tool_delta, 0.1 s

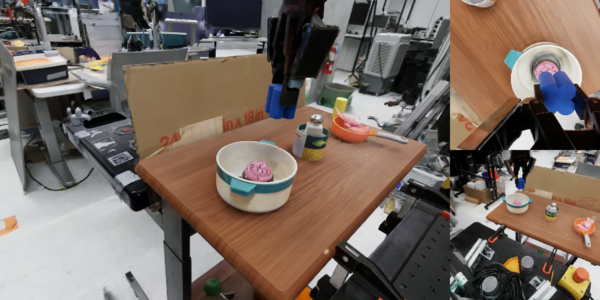R 87 97 352, -2 100 1, 19 2 -98, 36. Camera 264, 3 48 88, 100 -6 0

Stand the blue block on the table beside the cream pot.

R446505493497502496464
